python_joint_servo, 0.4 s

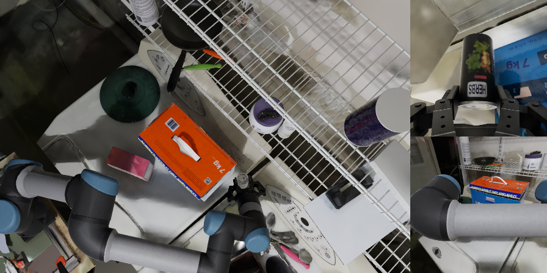R joints -232 -33 34 -75 -49 61, 721 -441 112, 40 57 -72, -86 51 -7, 40. Camera 523 -465 1448, 15 17 -97, 77 -64 0
arm.servo_j([-4.050, -0.584, 0.601, -1.307, -0.848, 1.060])
arm.gripper.move(0.040)

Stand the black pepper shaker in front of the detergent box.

arm.servo_j([-4.159, -0.646, 0.627, -1.026, -0.985, 0.660])
arm.gripper.move(0.000)
